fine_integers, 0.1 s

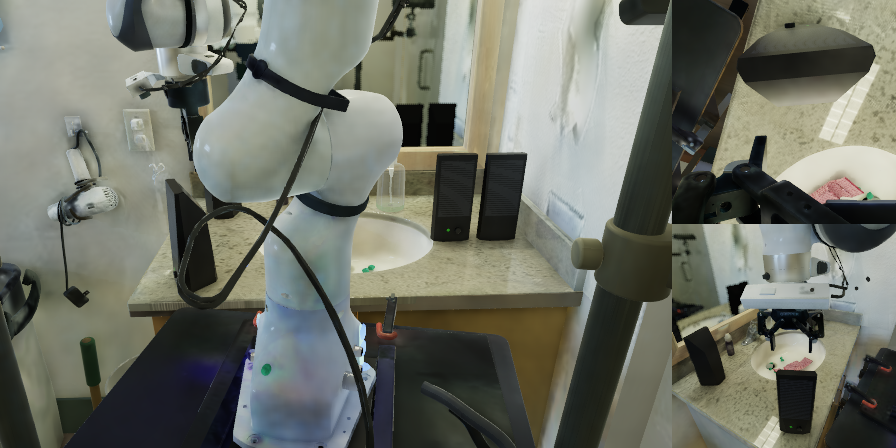R 317 280 237, -3 -3 -100, 87 50 -4, 87. Camera -564 -122 526, 90 14 -40, 15 -99 0
31749,28002,23651,-15677,-27113,689,8741

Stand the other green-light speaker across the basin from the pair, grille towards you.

30070,27758,23184,-14099,-28297,61,8760
